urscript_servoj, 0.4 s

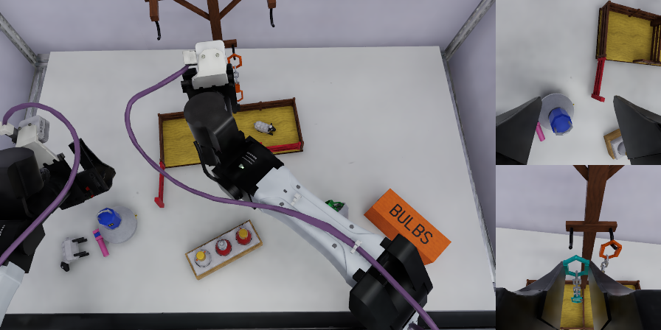R joints 45 116 102 6 38 4, 484 43 302, 99 13 -10, 13 -99 2, 27. L joints -1 67 54 -28 3 -22, 327 287 193, 76 -5 -65, 20 -93 31, 87. Camera 68 -35 899, 37 2 -93, 0 -100 -2
servoj([0.7867, 2.0200, 1.7753, 0.1102, 0.6604, 0.0625]) # right
rq_move(177) # right
servoj([-0.0095, 1.1630, 0.9483, -0.4849, 0.0573, -0.3805]) # left
rq_move(0) # left

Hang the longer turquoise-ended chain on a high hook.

servoj([0.7143, 1.7521, 1.7022, -0.0545, 0.6051, 0.0563]) # right
rq_move(255) # right
